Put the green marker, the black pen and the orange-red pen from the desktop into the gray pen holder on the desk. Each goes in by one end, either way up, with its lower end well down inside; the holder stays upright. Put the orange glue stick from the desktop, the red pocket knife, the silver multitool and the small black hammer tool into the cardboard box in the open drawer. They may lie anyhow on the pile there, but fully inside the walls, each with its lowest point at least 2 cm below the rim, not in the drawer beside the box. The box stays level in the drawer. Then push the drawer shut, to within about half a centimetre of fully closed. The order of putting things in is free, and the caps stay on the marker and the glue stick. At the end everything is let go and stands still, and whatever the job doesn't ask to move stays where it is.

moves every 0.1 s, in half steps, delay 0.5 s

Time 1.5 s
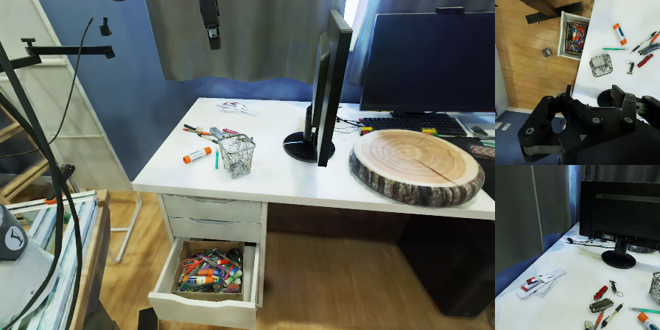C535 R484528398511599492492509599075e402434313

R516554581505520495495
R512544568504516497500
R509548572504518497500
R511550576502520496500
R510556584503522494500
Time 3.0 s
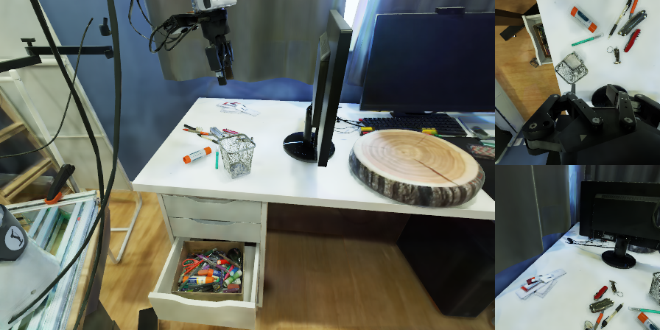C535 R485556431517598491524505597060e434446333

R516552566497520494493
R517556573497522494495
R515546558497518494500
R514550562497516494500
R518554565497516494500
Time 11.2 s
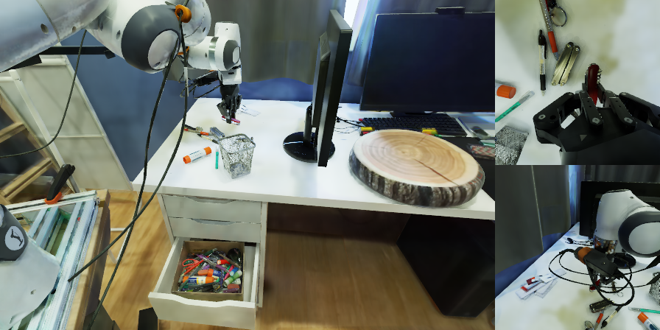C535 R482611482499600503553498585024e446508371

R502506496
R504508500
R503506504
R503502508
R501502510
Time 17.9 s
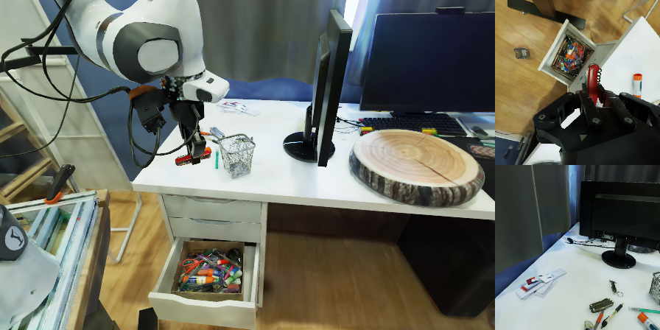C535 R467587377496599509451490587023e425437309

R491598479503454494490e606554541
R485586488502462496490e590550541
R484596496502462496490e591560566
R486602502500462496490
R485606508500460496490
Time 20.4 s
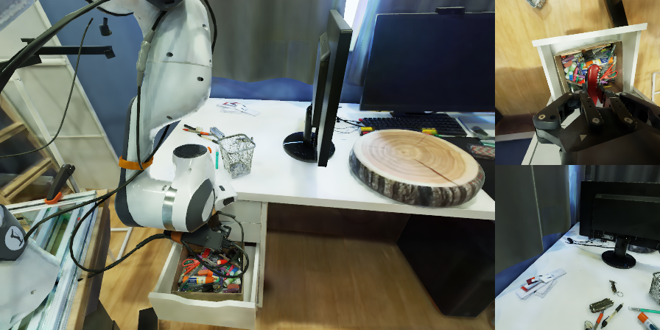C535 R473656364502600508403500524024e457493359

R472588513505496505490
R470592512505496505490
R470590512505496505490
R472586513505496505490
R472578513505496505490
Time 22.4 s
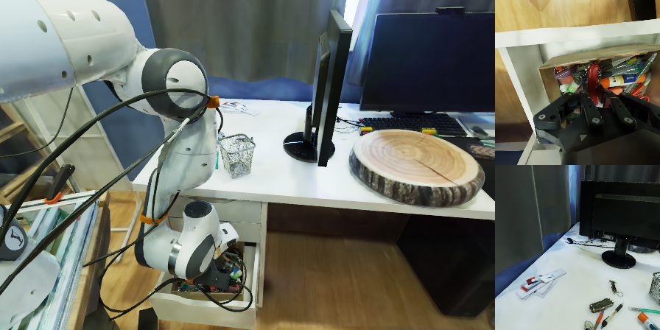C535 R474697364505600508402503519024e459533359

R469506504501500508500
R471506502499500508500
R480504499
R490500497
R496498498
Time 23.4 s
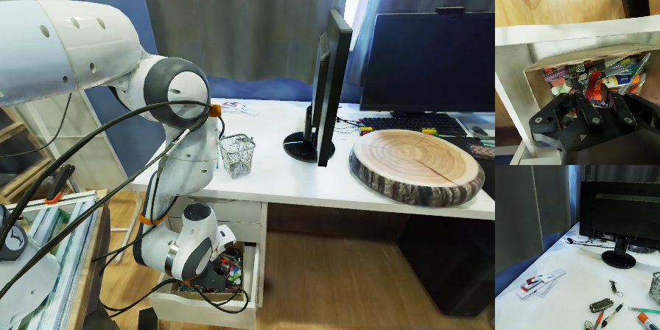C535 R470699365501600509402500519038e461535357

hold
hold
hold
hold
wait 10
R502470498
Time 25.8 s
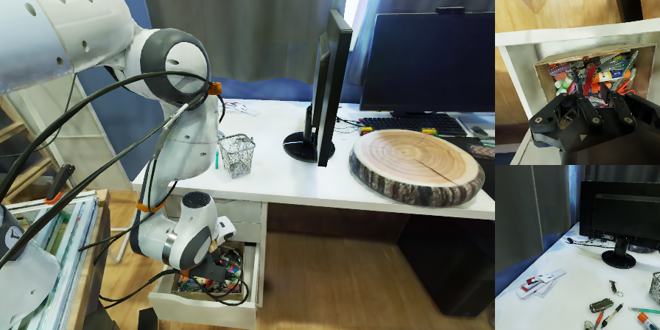C535 R470688365501600507402500520038e461522358

R484320514
R481320524
R477322537502496500500
R476326547
R472336561504490500505
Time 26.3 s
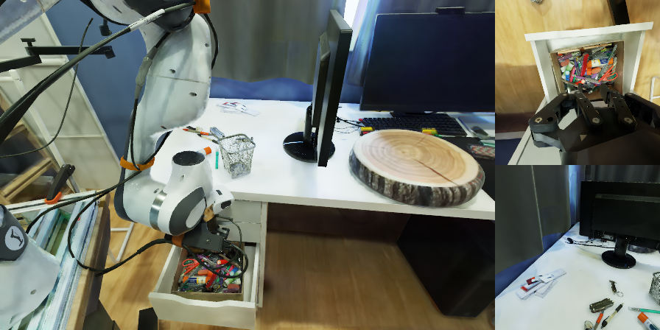C535 R470658367502600508402500520038e458493357

R471344573504484499505
R472374579504480499500
R476402578504478497500
R480426578506478497500
R491452559506484497500
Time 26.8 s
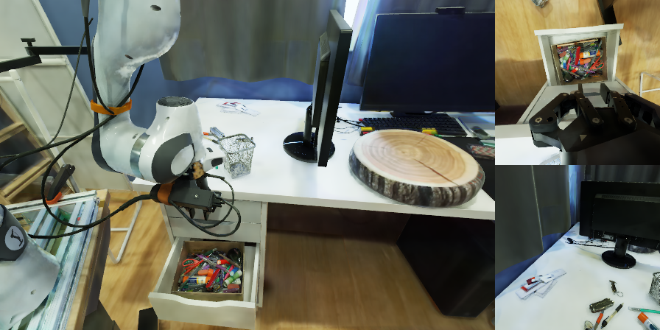C535 R465629373501600507402500517038e448464347

R492468565506482499500
R492478578506480499500
R488482595506478499500
R497486586506482499500
R502490595506482499500
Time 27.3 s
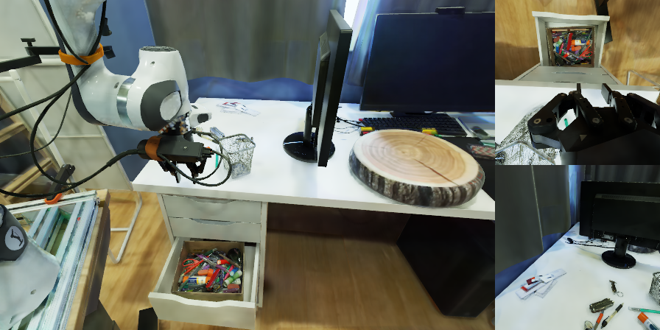C535 R456610387499600509400499505043e437448334

R505496603506480499500
R503500619506478501500
R505504605506482501500
R512504610508482501500
R520506613508480501500
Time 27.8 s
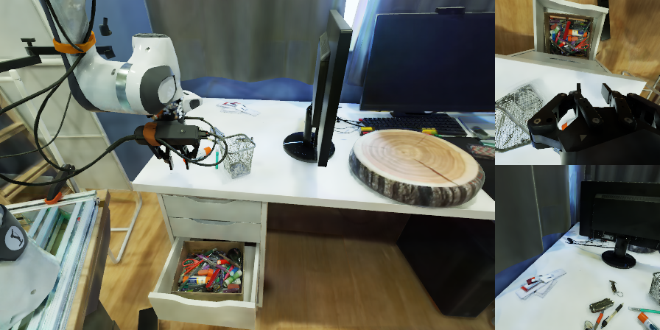C535 R450606397499600510400499494043e435447334

R525504624508478501500
R525504606506482503500
R528504610506482503500
R534504613508480503500
R539502624508480503500
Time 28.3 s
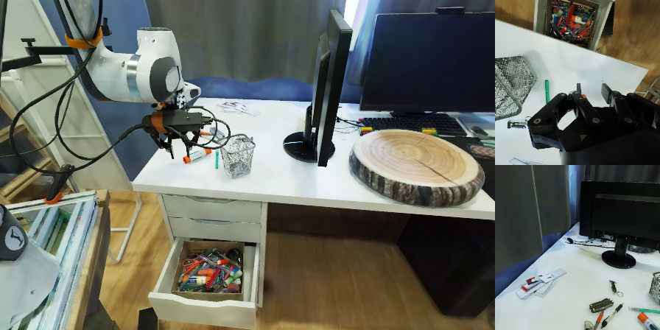C535 R448605410498599510402500482043e437450338

R537504605508484503500
R541504608507484505504
R545504610507482505500
R550502619507480505500
R546502602507484505500
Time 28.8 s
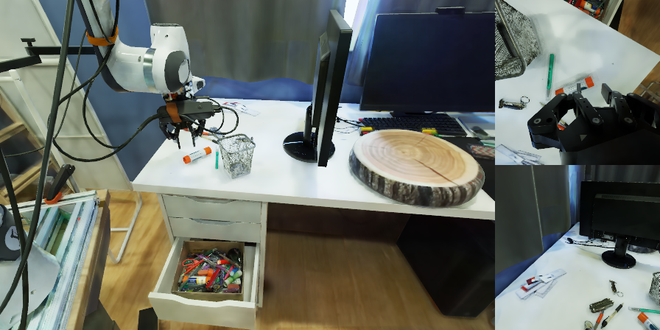C535 R450604425497599511405500469043e441455342

R547504605509486505500
R549504607509486507500
R554504618507484507500
R548504601507488505500
R550506603507492505500
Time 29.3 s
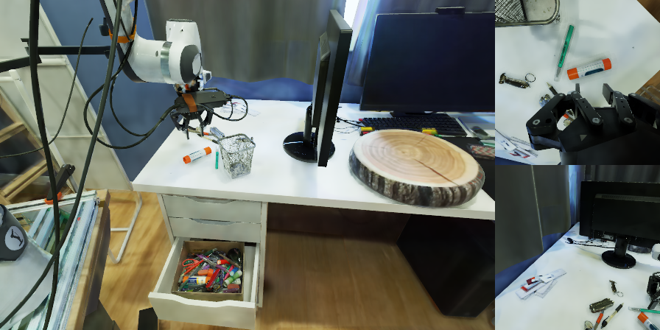C535 R455603439495599511410500457047e445461347

R548508601507494505500
R546508599505496505500
R543508594505496505500
R538508579505498505500
R536510569506500503500
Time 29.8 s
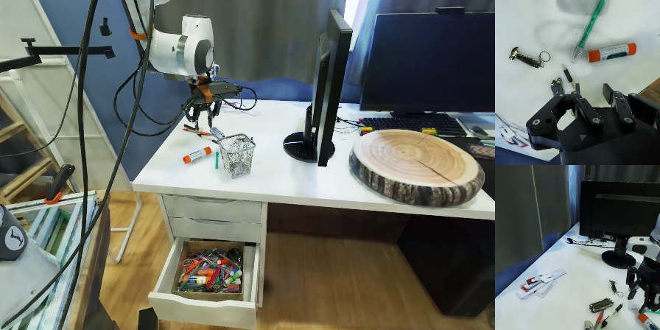C535 R460602453493599512414500448047e449469352

R535510559506502503500
R534510553506502503500
R534508549506502503500
R535508545506504503500
R533508542506504503500
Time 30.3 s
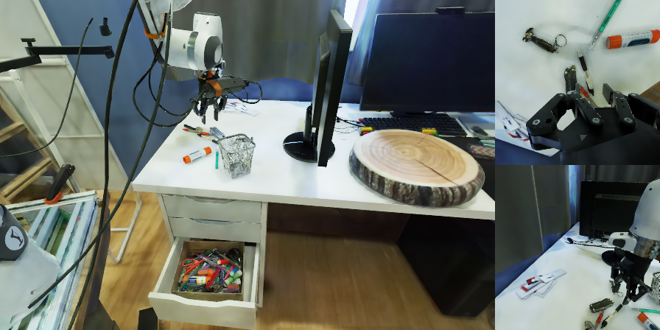C535 R464602465491599512417499444047e451477356

R533508542506504503500
R530508538
R528510532
R527510528
R525510523
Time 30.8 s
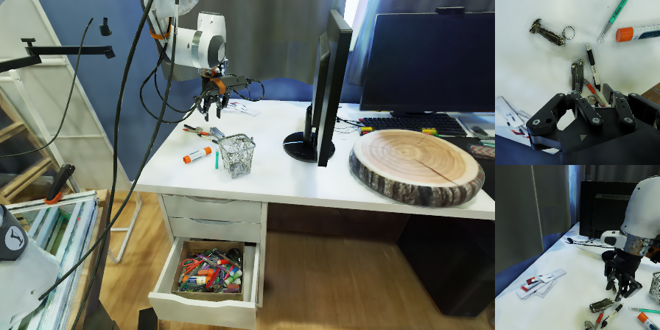C535 R466602470491599512417499444047e451481359

R526510521
R524508517
R519506512
R513502508
R508498503
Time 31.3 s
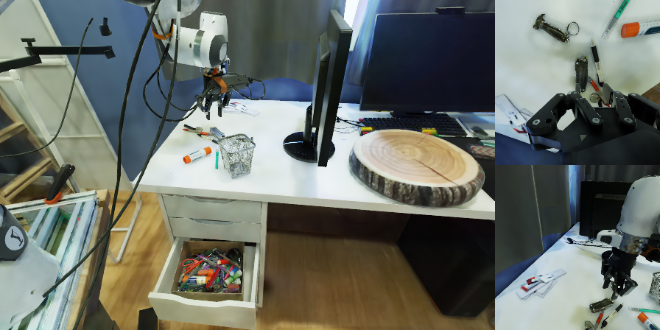C535 R467602473490599513417499445047e451484360

R502496498
R500496496
R499496496
R499498496
R499498496
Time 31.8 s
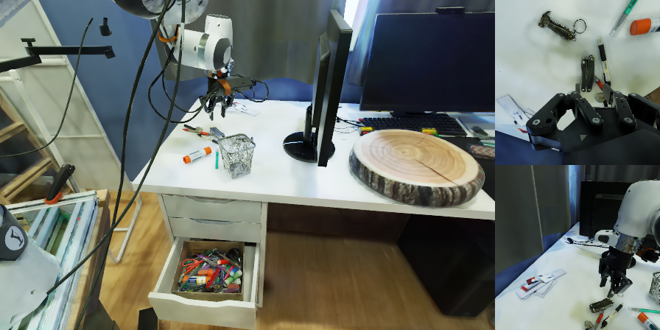C535 R470603475489598515416499446047e452487361

R499498496
R499498496
R499498496
R499498496
R499498496
R500498496
R501498494
R501498494
R499498496
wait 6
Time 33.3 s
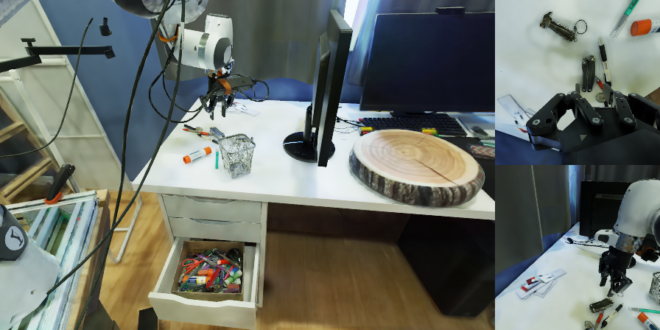C535 R470603475490598515416499445047e452487361

R502516500500498500505
R504532499500496500505
R504554499500492500507
R506570503502488500500
R503576508502488500500
R504574517504490500500
R507566525506494499500
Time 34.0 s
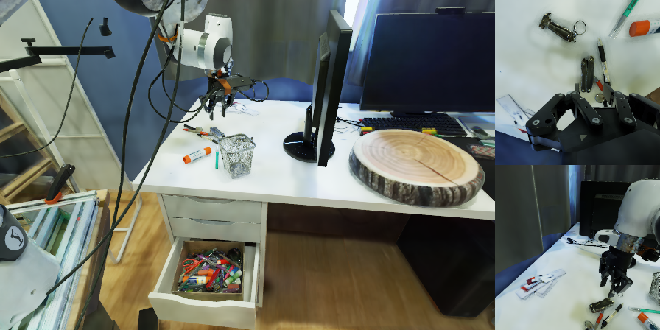C535 R470603474490599514416499445050e452487361

R508558529508496497500
R510548530508496497500
R511542528506496497500
R513534528506498497500
R513530526506498497500
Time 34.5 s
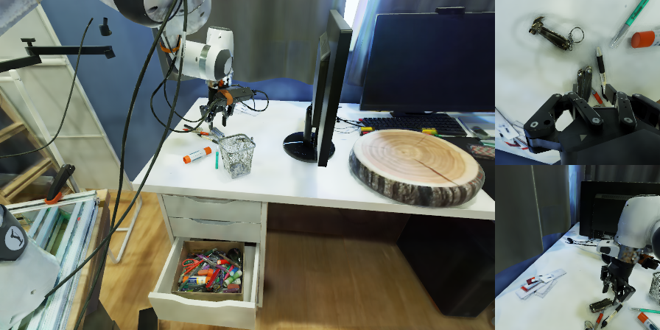C535 R469612471488599510419497441055e453491362

R511526526506498497500
R511522526506498497500
R511520524506498497460
R511518524506498497460
R511518524506498497460
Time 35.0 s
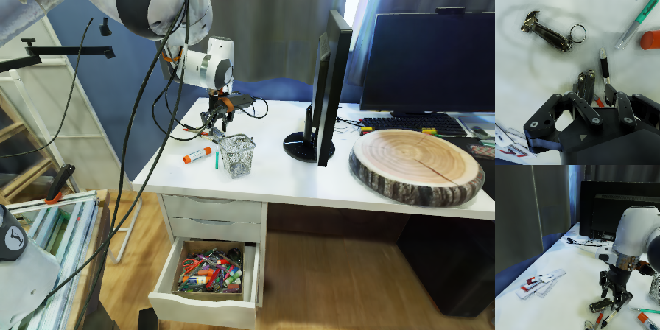C535 R469618471488599511419497441055e453495364

R509518523506498497460
R508520519504498497468
R504518513504498499471
R501518506502498500471
R498518502502500502471
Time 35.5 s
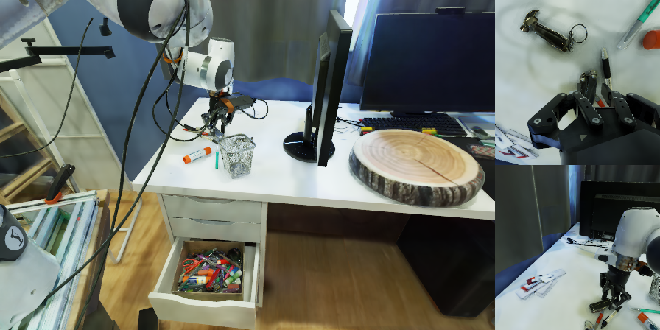C535 R469619472488599511419497441037e453496364

R496518498
R497518496
R495518495
R495518495
R495518495
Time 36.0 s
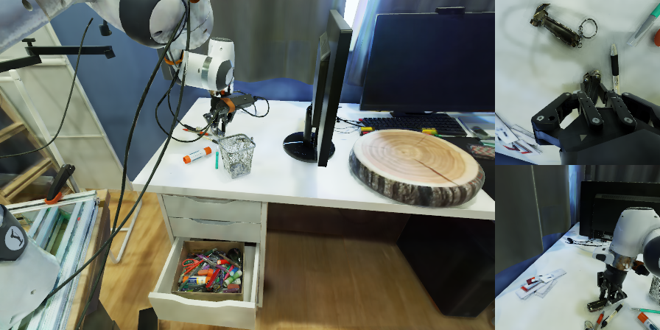C535 R471619475490599513420500440030e452498365

R495518495
R495506495
R495494495
R495468495
R495442495
R495424495
R497406494
R496416485
R493434477
R490454470494500503490
R486468468493500505490
R486472470493500505490
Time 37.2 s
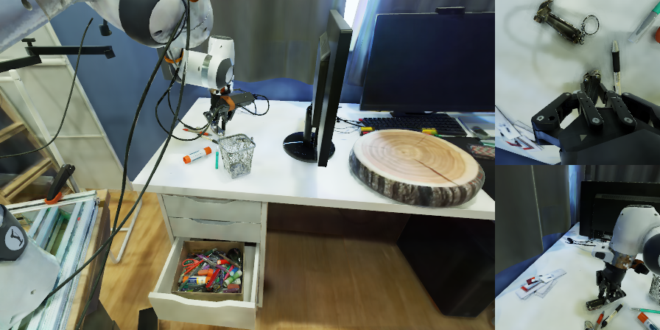C535 R471616477490598515420501440030e452497365

R488470470493500505490
R489470474496500503490
R489476478
R490486485
R489496493
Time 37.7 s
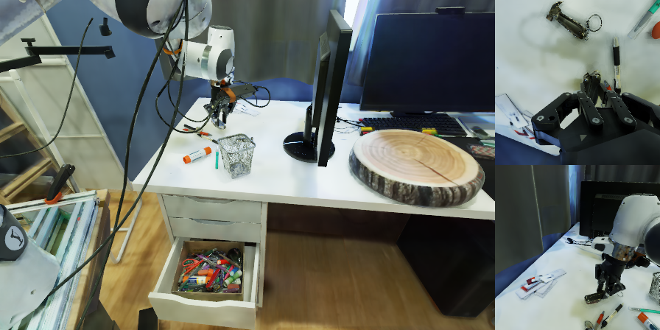C535 R472611478491598516420503440030e452494364

R492504499
R498506504
R501506506
R505504509
R505504509
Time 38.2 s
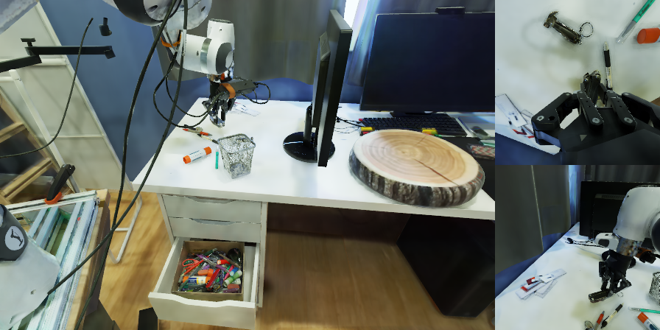C535 R471606474490599514420500439030e453489362

R505504509
R505504509
R505504509
R505504509
R505504509
R503504508
R501504506
R499504506
R500502504
hold
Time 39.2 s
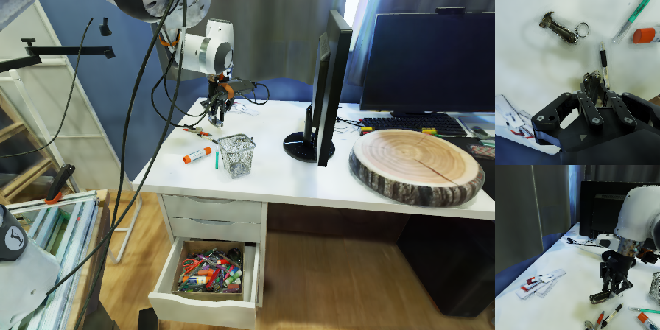C535 R470606474489599513420500440030e453488361

hold
hold
hold
hold
hold
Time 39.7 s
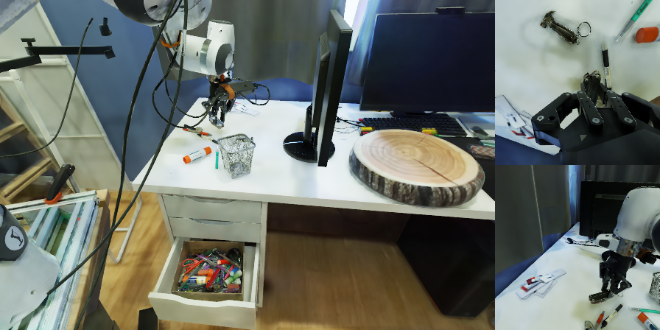C535 R471607474489598514420500440030e453489362

hold
R494500469
R483500441
R482500437
R477494412496502500490
R475486396496504500490
R471480381496504500490
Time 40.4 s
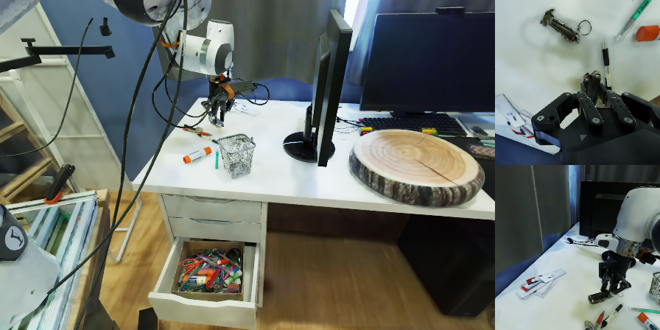C535 R470607475489598514420500440030e453489362

R475480396
R471478392496506500490
R468478389496508500490
R463480380496510500490
R467480397496506500490
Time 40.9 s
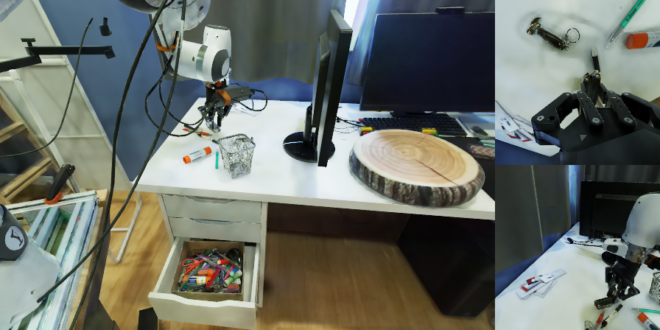C535 R468609467489598515419500441030e454485358

R467480393496508500490
R469478391498510500490
R466480383498512500490
R470480400498510500490
R471480396496510500490
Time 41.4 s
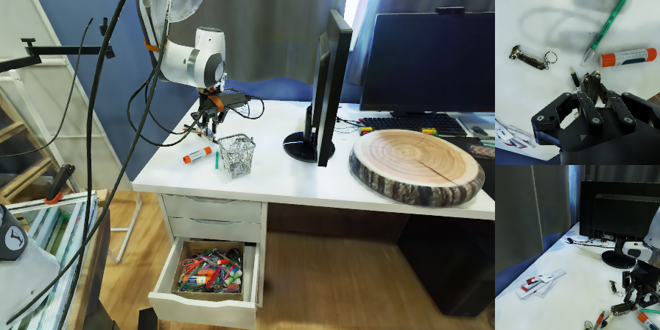C535 R464609453489598515417499445030e454475351

R473478392496512500490
R472478384498514500490
R476478402498510500490
R479478397498512500490
R479478395498512500490
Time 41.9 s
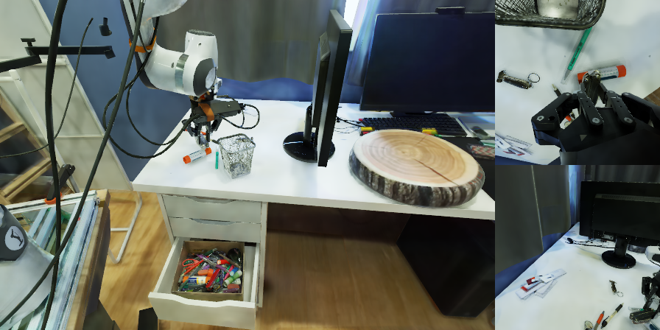C535 R460609438489598515413498450030e453466345

R478480386498514500490
R480480405498510500490
R482480401498510500490
R487480398498512500490
R486480389498512500490
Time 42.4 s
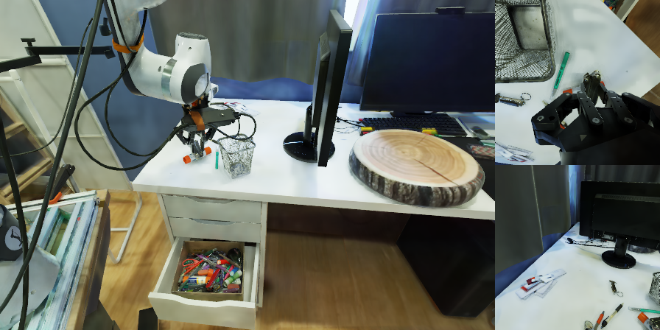C535 R458608423489598515410497457030e451460339

R485480407498510500490
R485484407498510500490
R488490406498510500490
R489494398498510500490
R491494414500506500490
